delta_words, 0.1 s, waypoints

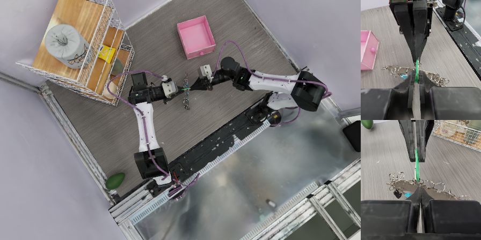R 48 1024 262, -94 20 -27, -27 4 96, 2. L 2 981 243, 93 23 27, 28 1 -96, 3. Camera 1181, 0 99 11, 100 0 0

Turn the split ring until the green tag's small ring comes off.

R left 3 up 5 tipaway 1 tipleft 1 close 2 L right 8 down 10 near 3 tipnear 2 tipleft 1 close 3
